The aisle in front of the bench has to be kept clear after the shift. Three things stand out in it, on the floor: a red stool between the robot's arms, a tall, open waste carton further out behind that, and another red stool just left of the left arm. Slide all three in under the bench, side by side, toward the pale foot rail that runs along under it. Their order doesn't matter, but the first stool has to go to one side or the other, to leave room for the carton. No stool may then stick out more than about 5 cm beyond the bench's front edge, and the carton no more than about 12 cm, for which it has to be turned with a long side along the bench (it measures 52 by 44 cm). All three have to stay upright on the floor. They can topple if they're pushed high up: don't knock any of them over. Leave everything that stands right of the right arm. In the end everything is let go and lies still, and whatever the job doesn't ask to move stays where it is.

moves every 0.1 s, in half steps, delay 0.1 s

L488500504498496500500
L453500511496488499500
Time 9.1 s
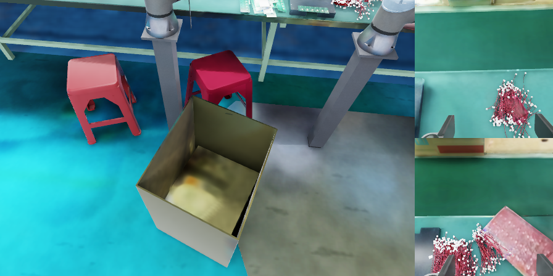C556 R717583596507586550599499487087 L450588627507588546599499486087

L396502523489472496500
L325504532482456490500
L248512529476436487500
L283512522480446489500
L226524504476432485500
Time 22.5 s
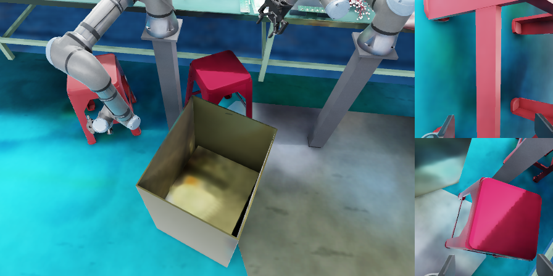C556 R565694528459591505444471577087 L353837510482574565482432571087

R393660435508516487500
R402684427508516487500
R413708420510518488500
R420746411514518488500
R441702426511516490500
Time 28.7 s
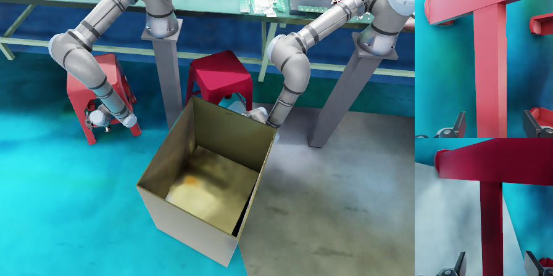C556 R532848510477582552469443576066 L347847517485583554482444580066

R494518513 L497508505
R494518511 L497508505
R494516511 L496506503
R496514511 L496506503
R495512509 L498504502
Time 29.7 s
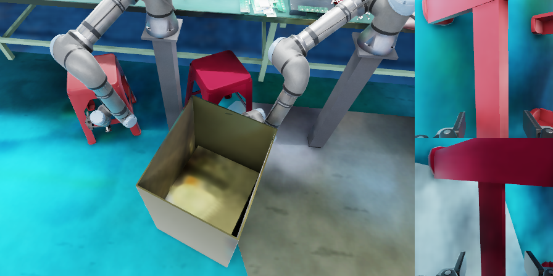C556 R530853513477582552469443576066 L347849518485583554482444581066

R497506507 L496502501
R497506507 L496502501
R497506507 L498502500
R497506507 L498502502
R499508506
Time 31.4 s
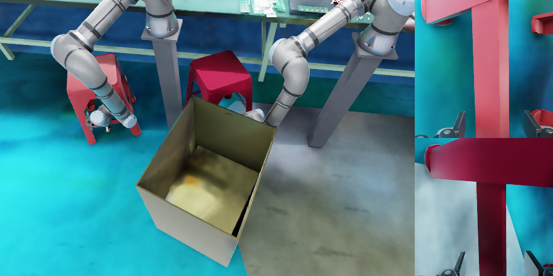C556 R529855515477582552469443576066 L347850519485583554482444581066

R500498500502500500460 L500500500498500500460
R500498500502500500460 L500498500500500500460
hold
R500498498500500500460 L500496500500500500460
R500496498500500500463 L500496500500500500460
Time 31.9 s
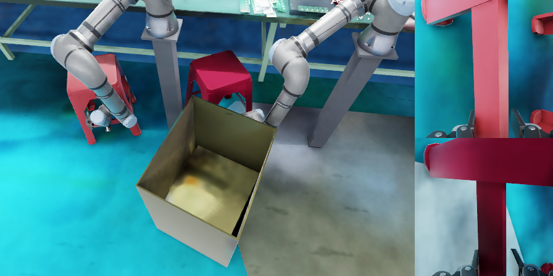C556 R530855515477582553469442576031 L347850519485583554482444581037

R510496503500502500473 L499496506500500500469
R523496505500502500473 L497494510500500502469
R529494506500504500474 L496494517500500502469
R538494509 L497496523
R542494510500506500490 L498496527500502500490
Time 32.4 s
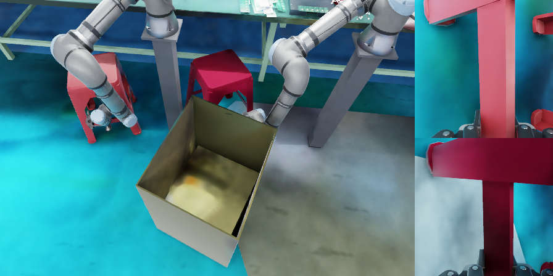C556 R532855515478582553469442576026 L347849520485583554482444581031

R544494510 L498496529
R544494510500506500490 L500496530
R538494509 L502496526
R538496509500506500490 L500498524502502500490
R538496509500506498490 L500498524502504502490
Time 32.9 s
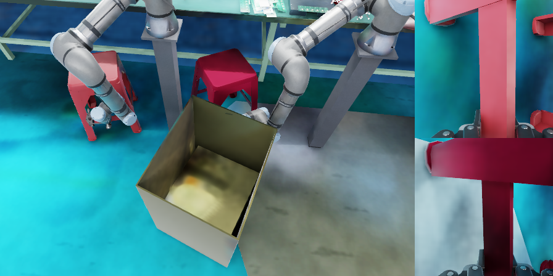C556 R539854517480582554471442576026 L347849524485583553482445581031

R542496508500508498490 L500498526
R544498508500508498490 L500498530
R544498510500508498490 L503500532500504500490
R546498509500508498490 L503500532
R544498510500508498490 L502500530500504500490
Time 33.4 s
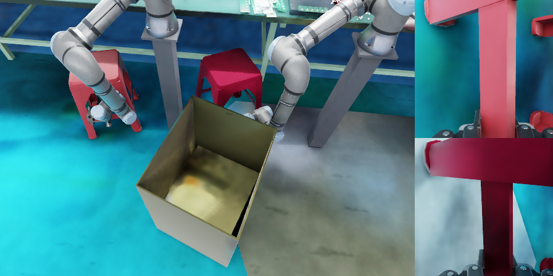C556 R546854518483582555473443577026 L347849527486583554484444581031

R540498508500506498490 L502500528
R537498507500506498490 L502500526
R533498505502506498490 L501500524502504500490
R531498506502506498490 L501500522
R529498504502506498490 L501500522
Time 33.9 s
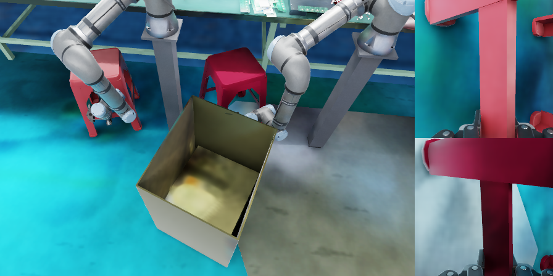C556 R552854520486582555475443578026 L347849531487583554485445582031

R527498504 L501500520
R525498504500506498490 L501500518
R523498503 L500500516500502500490
R519498503 L500500516
R516498502 L502500514
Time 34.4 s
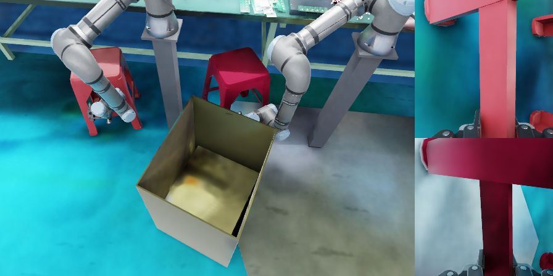C556 R556854521488582556477443578026 L347849533488583554486444582031

R514498502500504500490 L502500514
R514498502 L502500512
R512498502 L502500512
R510498503 L501500510
R508498501500502498490 L501500510502502500490
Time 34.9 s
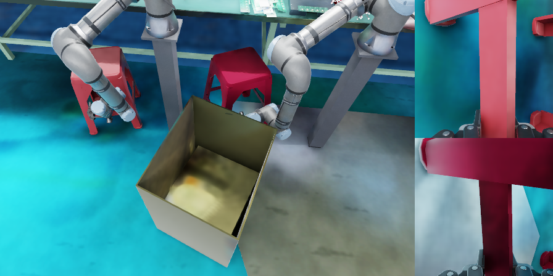C556 R559854521489582557478443579026 L347849535488583554487445582031

R508498501 L501500510
R506500501 L501500510
R508500501 L501500508
R508500501 L499500508
R508500501500502500490 L499500506
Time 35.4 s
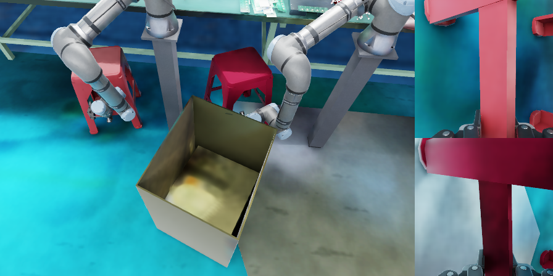C556 R560854521490582557478443579026 L347849536489583554487444582031

R506500501 L499500508
R506498501 L499500506
R506498501500502500490 L499500506
R506498501 L499500506
R506498499 L499500506
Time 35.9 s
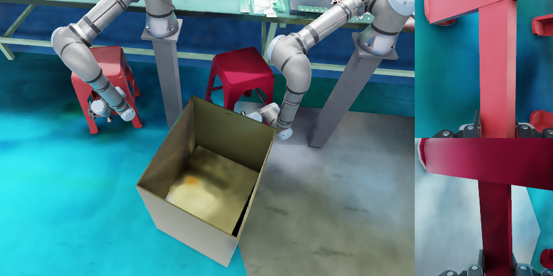C556 R562854522491582557478443579026 L347849536489583555487444582031

R504498499 L499500506
L499500506
L501500504
hold
hold
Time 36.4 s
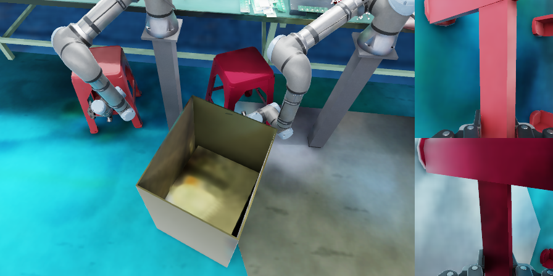C556 R563854522491582557479443579026 L347849537489583555487444582031

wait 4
R510500501500504498490 L499500510500502502490
R523500503501508496490 L500500516
R535500505501510496490 L501500524500504502490
R546502509501512494490 L502500528
R552502511501512494490 L502500530502504500490
R554502510501512494490 L502498530
R554502510503512493490 L503498532502504500490
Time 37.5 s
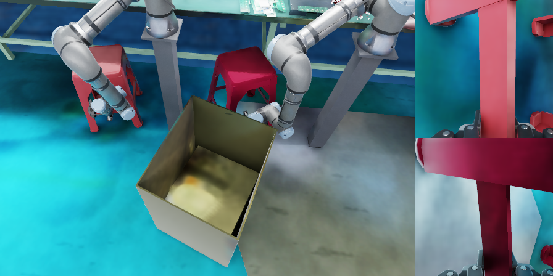C556 R567854522496582557482443580026 L347849539489583554489445582031

R548502509503510495490 L502498528
R548500509501510494490 L502500528
R548500509501510494490 L500500528500504500490
R552500509501510494490 L500500528
R554500508501510494490 L500500530
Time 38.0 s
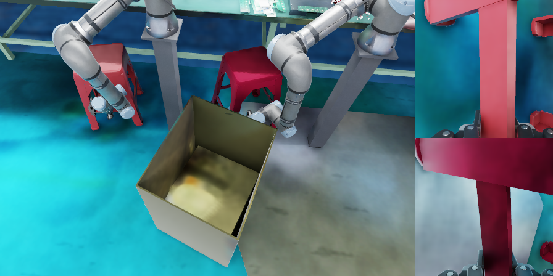C556 R574854523501582558485443581026 L348849543490583555490444583031

R554502510501512494490 L502500530500504500490
R556502510501512494490 L502500530
R556502510501512494490 L502500530
R550500509501510494490 L502500526502504500490
R550500509501510494490 L502500526
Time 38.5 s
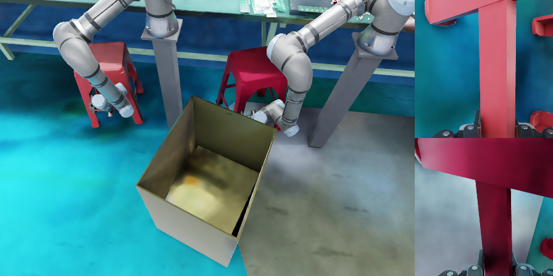C556 R581854524506581558488443581026 L348849547491583555492445583031

R550500509503510493490 L502500528
R552500509503510493490 L500500528502504500490
R554500510503512492490 L500500528
R554500510501512492490 L498500529
R554500510501512492490 L500500530500504500490
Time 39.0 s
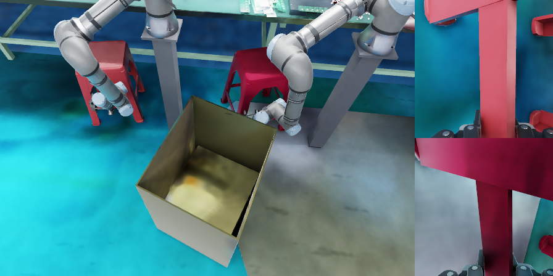C556 R588854525512581558491443581026 L348849551493583555493444583031

R556500512501512492490 L500500530
R550500511501510494490 L500500526
R550500511501510494490 L500500526500504502490
R550500511501510494490 L500500526
R552500513501512494490 L500500526
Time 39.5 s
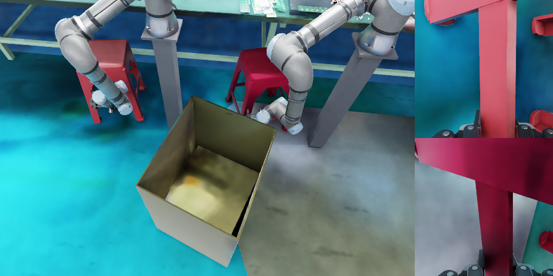C556 R595853526517580557493443582026 L348849555493583555494445583031

R554500512501512492490 L500500528502504500490
R556500512501512492490 L500500528
R557500514501512492490 L498500531
R557500514501512492490 L498500531502504500490
R550500513501510494490 L498500527
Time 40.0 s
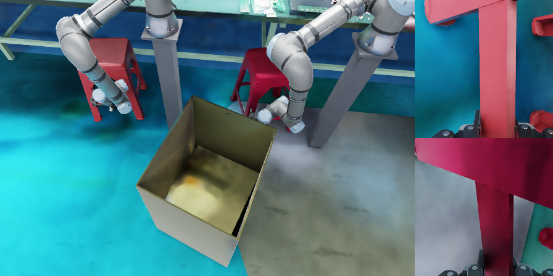C556 R602853528523579556496443582026 L349849559494583555496444583031

R550502513501510494490 L500500526
R552502513501510494490 L500500526
R555502514501510492490 L500500528500504502490
R559502516501510492490 L500498528
R561502517501510492490 L498498529
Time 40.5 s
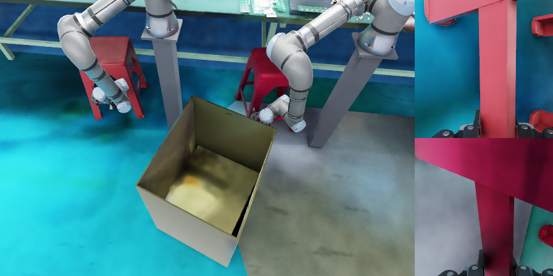C556 R608853529528579555499443582026 L349849563495583556497444583031

R561500517501510492490 L500500528
R561500517501510492490 L500500528500504500490
R555500516501508492490 L500500526
R553502515501508494490 L500500524
R549502515501508494490 L499500522
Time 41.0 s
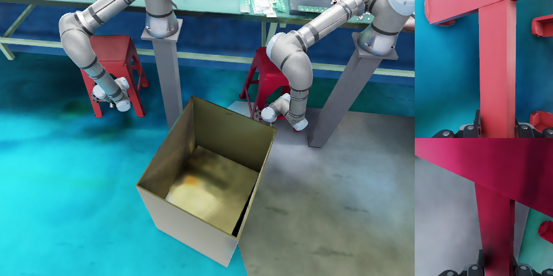C556 R615853530533578553502443582026 L349849567496583556499444583031

R547502515501508494490 L499500520
R542500514501506494490 L499500520502502500490
R540500514501506494490 L499500518
R538500513501504494490 L498500516
R536500513501504496490 L498500516502502500490
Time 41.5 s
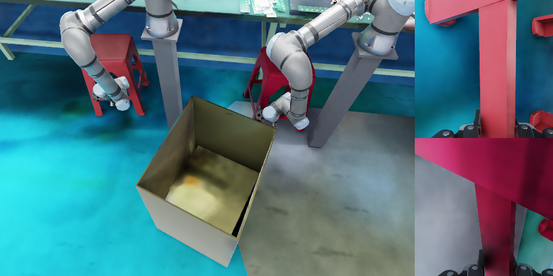C556 R619853532536577552503443582026 L349849569497583556499444583031

R534500511501504496490 L498500514
R532502512 L498500514
R530502510 L498498512
R530502510501504496490 L500498512500502502490
R528500510 L499498510
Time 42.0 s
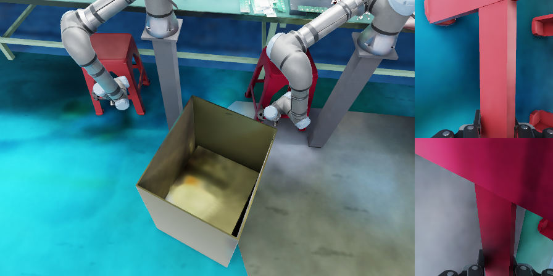C556 R623853533538577552504443582026 L349849571497583556500444583031

R525500508 L499498508
R525500508 L499500508
R524500509499502496490 L501500508
R522500509 L501500508
R522500509 L501500508
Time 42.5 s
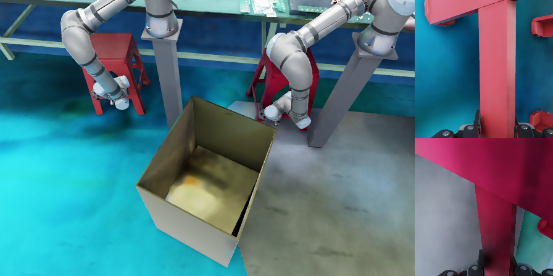C556 R625853533539577551504443582026 L349849572497583556501444583031

R522500509499502496490 L501500508
R521502507 L499500508
R519502507 L499500506
R521502507502504498490 L499500506
R521500507 L499500506
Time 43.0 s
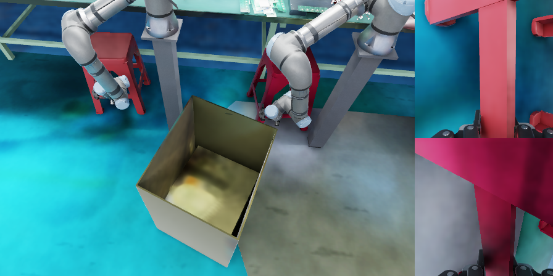C556 R626853533540577550505443582026 L349849573497583556501444583031

R521500507 L499500506
R521500507 L499500506502502500490
R519500507 L499500506
R517500508 L499500504
R515500506
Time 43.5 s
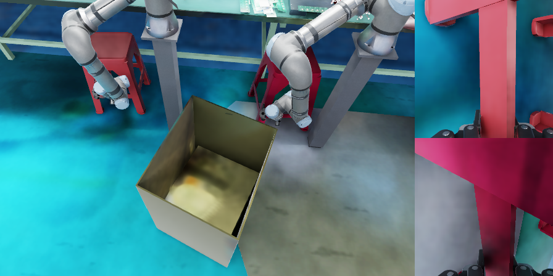C556 R627853534540576550506443582026 L349849574497583556501444583031

R513500506
R513502506
R511502504
R509500505
R507500503
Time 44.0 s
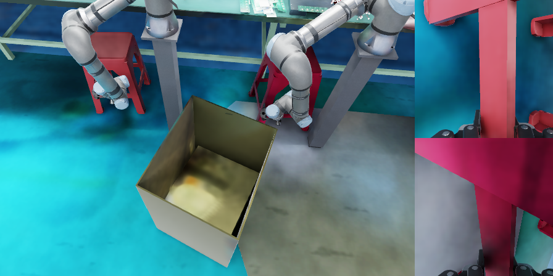C556 R628853534541576550506443582026 L349849574498583556502444583031

hold
hold
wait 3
R508500503500502498490 L499500506
R519500507 L500500512
R530500510499506496490 L501500520498502500490
